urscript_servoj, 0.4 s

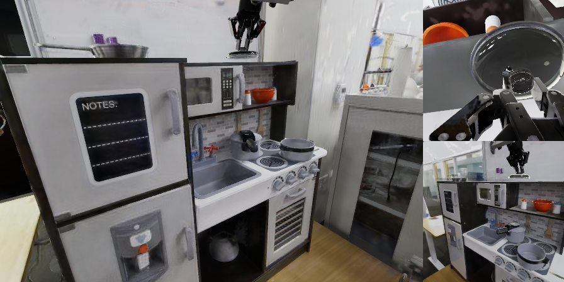R joints -10 31 -7 -65 6 117 -5, 777 -208 424, 39 -8 -92, 23 97 1, 30. Camera 165 344 331, 80 -52 -31, -56 -83 -4
servoj([-0.1801, 0.5358, -0.1305, -1.1311, 0.1085, 2.0492, -0.0869])
rq_move(167)

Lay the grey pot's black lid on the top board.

servoj([-0.1688, 0.6524, -0.1365, -1.0047, 0.1008, 2.0509, -0.0501])
rq_move(255)
